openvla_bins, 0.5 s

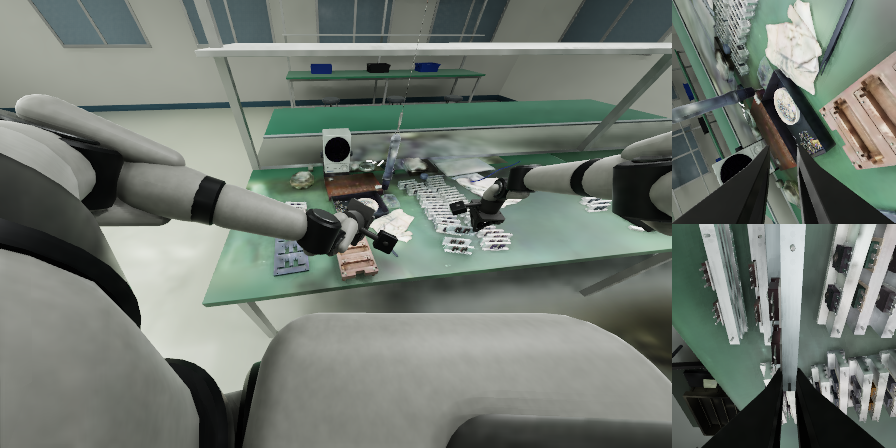R 500 15 672, 9 72 69, 16 -70 70, 8. L 82 -10 534, 45 -7 89, -42 86 29, 20. Base. Camera 567, 0 -70 -72

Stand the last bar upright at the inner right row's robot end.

126 138 145 128 127 128 0 122 128 124 128 128 128 57 128 128 128
